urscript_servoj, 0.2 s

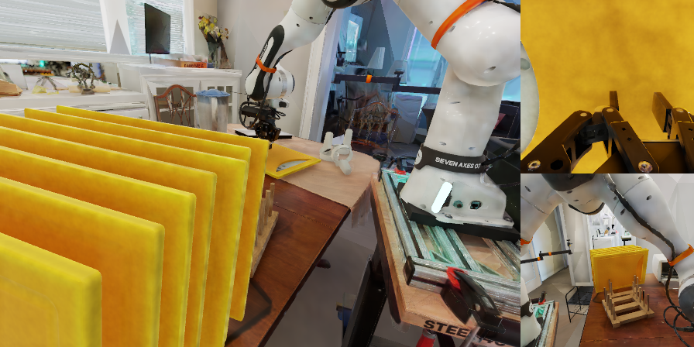R joints -13 48 -22 -101 21 146 69, 533 -376 78, -4 -7 -100, 91 -42 -1, 38. Camera 258 657 420, 25 -88 -41, -95 -30 7
servoj([-0.2265, 0.8351, -0.3845, -1.7569, 0.3665, 2.5427, 1.2092])
rq_move(144)

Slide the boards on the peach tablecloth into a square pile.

servoj([-0.1510, 0.8150, -0.4087, -1.7842, 0.3440, 2.5420, 1.2806])
